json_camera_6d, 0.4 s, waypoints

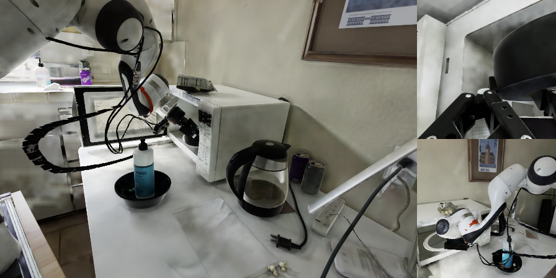R -41 -10 953, 74 66 12, 16 -34 93, 44. Camera 465, 7 -93 -36
{"arm": {"position": [-0.041, -0.010, 0.953], "rotation": [-0.653, 0.670, 0.353, 0.155, -0.337, 0.929], "gripper": 0.044}}

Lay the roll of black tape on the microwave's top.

{"arm": {"position": [-0.170, -0.015, 0.864], "rotation": [-0.650, 0.672, 0.355, 0.152, -0.343, 0.927], "gripper": 0.006}}
